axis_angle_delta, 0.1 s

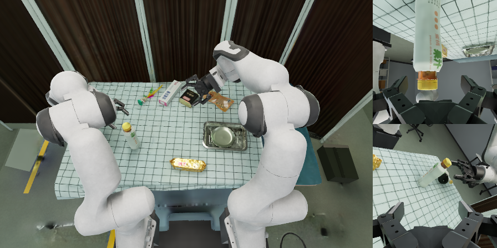R 537 -5 252, -33 82 -46, 48 57 67, 85. L 447 322 195, -51 -75 -43, 83 -56 0, 85. Camera -154 18 1123, 52 -1 -85, -3 -100 -1

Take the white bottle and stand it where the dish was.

left position: 0.3 1.3 1.0; rotation: 0.01 0.81 -0.59 1.7; gripper: 8.5
